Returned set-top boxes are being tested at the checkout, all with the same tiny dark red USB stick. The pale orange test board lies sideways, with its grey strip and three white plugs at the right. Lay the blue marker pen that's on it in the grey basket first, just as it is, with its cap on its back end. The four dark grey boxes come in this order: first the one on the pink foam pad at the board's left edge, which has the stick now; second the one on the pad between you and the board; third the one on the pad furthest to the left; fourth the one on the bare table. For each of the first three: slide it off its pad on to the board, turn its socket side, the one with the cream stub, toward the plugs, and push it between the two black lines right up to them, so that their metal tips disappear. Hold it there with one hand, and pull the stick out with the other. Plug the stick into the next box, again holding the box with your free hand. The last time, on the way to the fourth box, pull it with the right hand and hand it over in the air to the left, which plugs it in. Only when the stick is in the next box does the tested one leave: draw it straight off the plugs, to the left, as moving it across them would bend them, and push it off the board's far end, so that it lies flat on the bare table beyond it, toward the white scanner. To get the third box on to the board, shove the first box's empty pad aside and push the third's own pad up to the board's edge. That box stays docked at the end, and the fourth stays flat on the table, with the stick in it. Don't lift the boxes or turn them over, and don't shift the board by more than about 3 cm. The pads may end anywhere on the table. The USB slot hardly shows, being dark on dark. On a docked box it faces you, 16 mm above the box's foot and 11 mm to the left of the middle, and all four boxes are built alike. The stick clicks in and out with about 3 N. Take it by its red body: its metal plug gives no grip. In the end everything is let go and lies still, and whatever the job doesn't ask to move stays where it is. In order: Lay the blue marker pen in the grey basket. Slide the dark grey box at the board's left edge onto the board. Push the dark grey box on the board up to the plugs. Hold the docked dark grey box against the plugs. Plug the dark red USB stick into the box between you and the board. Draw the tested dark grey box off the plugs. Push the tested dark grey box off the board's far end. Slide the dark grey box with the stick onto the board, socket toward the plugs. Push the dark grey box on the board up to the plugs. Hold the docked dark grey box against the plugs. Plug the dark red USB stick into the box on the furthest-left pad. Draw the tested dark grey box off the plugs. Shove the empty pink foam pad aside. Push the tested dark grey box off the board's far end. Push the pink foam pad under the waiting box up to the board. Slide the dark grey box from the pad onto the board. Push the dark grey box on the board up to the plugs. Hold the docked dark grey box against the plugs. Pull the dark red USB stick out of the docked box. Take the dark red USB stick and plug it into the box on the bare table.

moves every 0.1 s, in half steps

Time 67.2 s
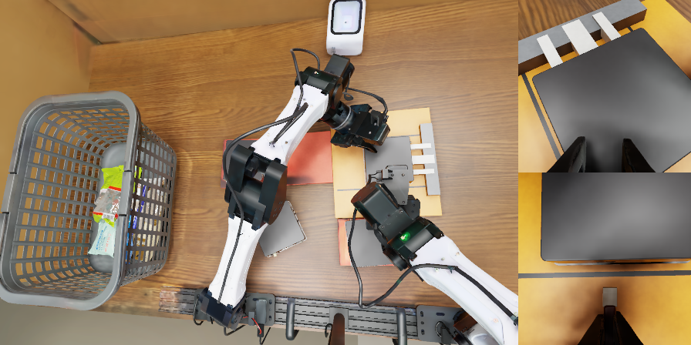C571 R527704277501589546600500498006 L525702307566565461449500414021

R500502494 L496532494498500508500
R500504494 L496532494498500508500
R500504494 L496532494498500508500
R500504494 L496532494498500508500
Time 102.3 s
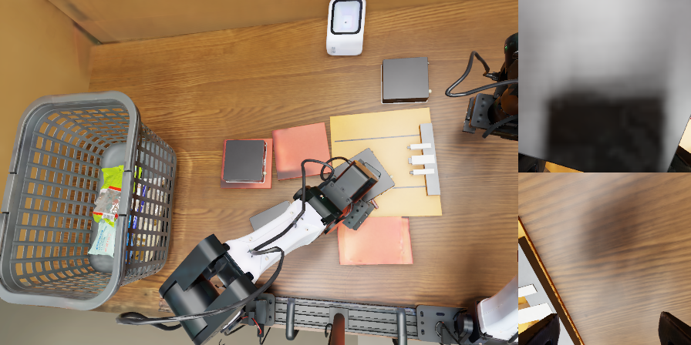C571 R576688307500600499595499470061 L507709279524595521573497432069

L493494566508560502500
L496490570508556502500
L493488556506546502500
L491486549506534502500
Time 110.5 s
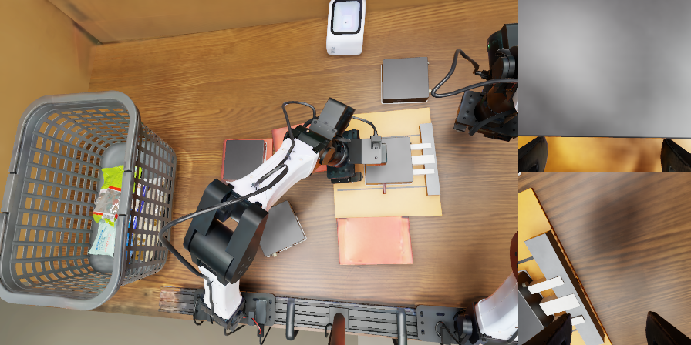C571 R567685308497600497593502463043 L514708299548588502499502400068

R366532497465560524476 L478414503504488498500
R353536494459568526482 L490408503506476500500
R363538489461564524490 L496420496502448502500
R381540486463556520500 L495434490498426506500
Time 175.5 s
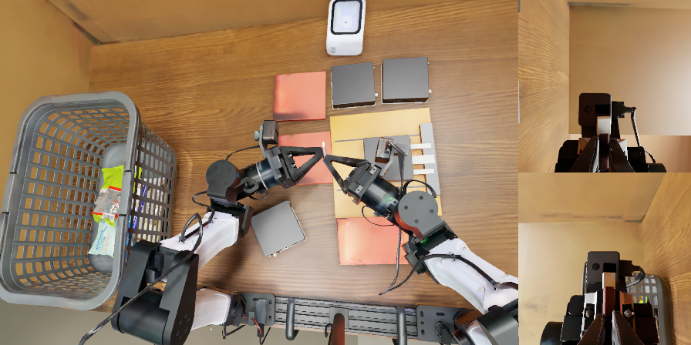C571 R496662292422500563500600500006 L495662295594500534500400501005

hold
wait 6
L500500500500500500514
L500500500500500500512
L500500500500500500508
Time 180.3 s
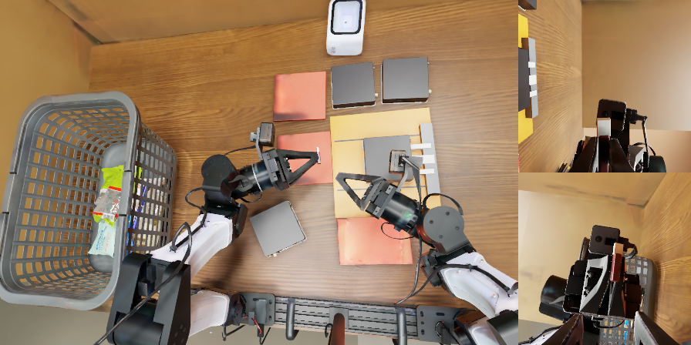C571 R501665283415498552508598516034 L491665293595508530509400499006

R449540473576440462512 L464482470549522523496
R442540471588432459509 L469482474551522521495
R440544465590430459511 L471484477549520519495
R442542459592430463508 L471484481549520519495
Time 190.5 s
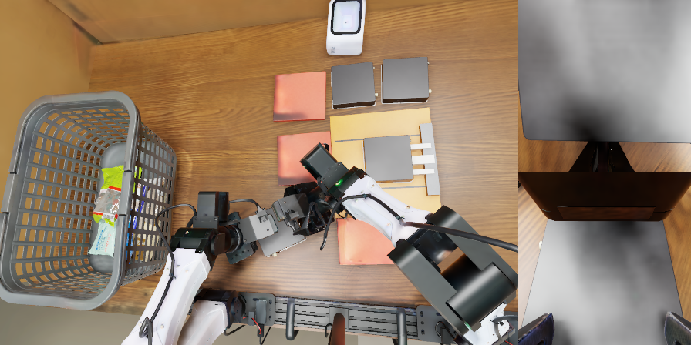C571 R471703266429563469460500592068 L447708257518598510541502409011

R518524495499502488500 L514496507500500492532
R518524495499502488500 L516496505500500492519
R518524495499504488500 L516494503499500490500
R518524495499504488500 L516494503499500490500
R518524495499504488500 L516494503499500490500
R516524497499504488500 L504488500503500490500
R516522497499504488500 L490482497505502490500
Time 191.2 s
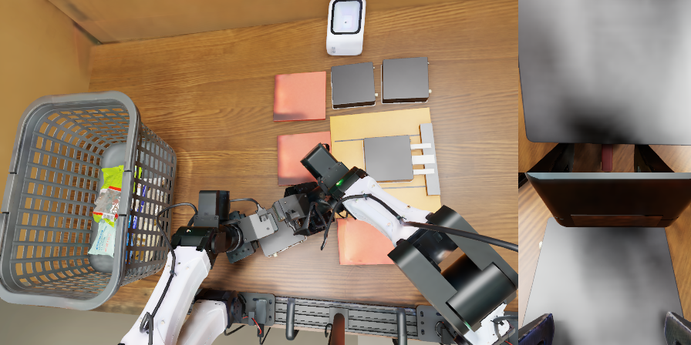C571 R471703266429563469460500592068 L447708257519598510541501409036

R500502502504502492500 L490454503507498490500
R482484507508502494500 L485434511510494497500
R501452510510502495500 L481412519505478514500
R519420511510502497500 L475400519497460526500
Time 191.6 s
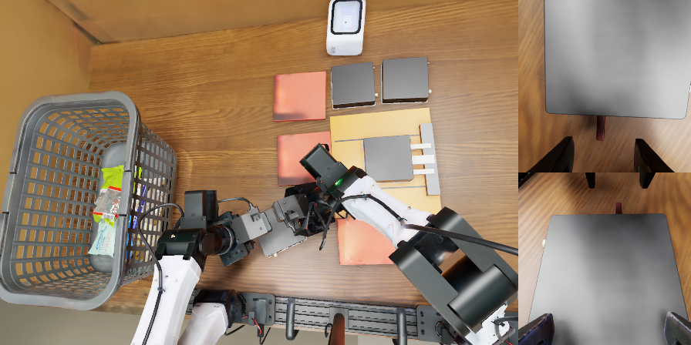C571 R473703265432566468460504592068 L448697256522597510546499411036

R542404508508500502500 L472416509486448535510
R551392513513500509500 L470434504480444539510
R539392518513500515500 L470454504482452535509
R527402515511498515500 L472464507490462531505
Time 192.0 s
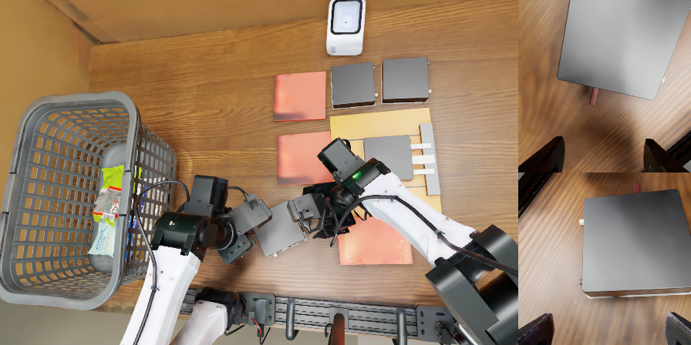C571 R485696263438571467463511592068 L448687256509600500563494422048

R505424514511496515500 L474478509497476524500
R487434519515496519500 L474484509503486520500
R475434521517496521500 L474492507503492516500
R475434521515498521500 L474494505503494514500
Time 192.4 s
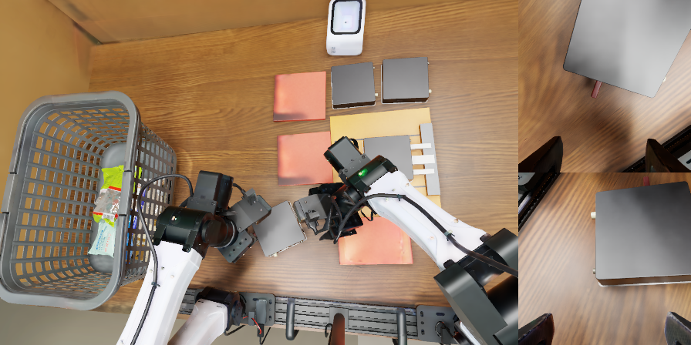C571 R487695263439571465463513592068 L448685256506600499569495427050

R475436521515498521500 L476494505503496514500
R475434521515498521500 L476494505503498514500
R477442519513498519500 L480494505503498512500
R483458513507498514500 L486496505502500508500
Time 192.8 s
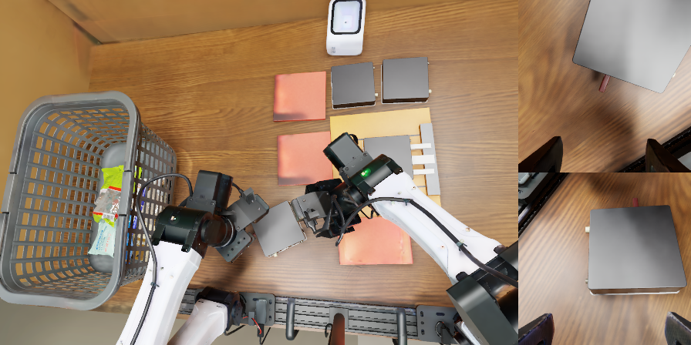C571 R485688265435569469462505592068 L446684257501600500569499428050

R490480507502500508500 L490498503
R496494502 L496498500
hold
hold
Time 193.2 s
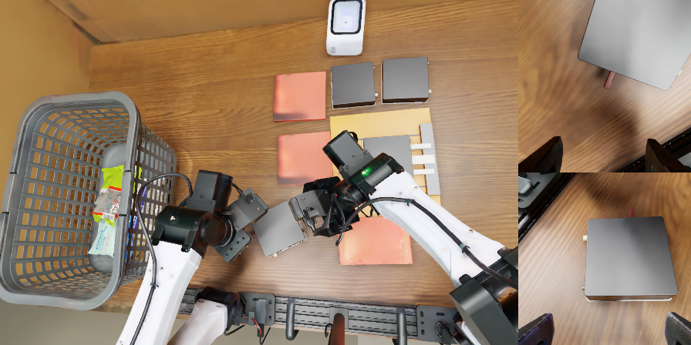C571 R484687265433568469461504592068 L445684257499600500569501428050

hold
hold
hold
hold
hold
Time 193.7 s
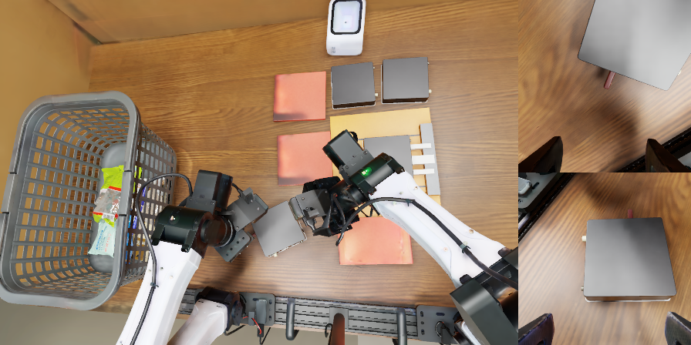C571 R484687265433568469461503592068 L445684257499600500569501428050

hold
hold
hold
hold
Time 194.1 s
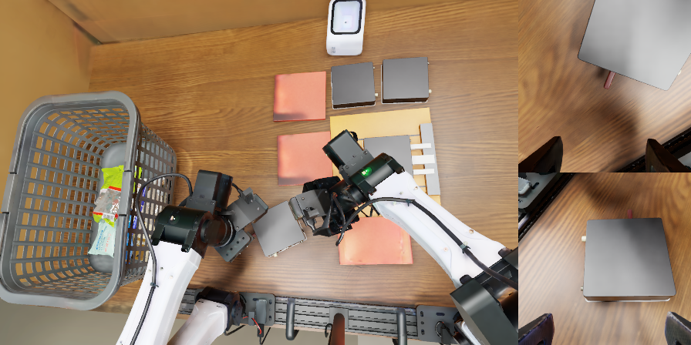C571 R484687265433568469461503592068 L445684257499600500569501428050

hold
hold
hold
hold
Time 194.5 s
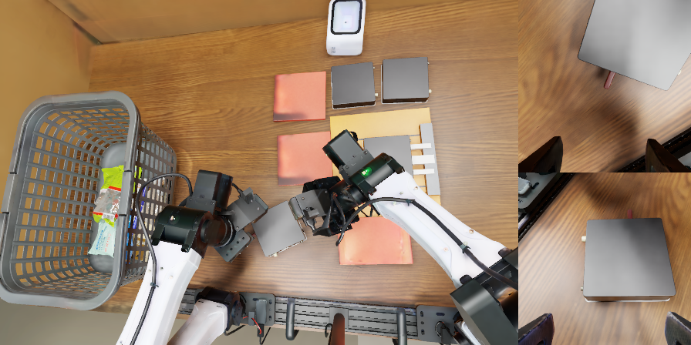C571 R484687265433568469461503592068 L445684257499600500569501428050

done
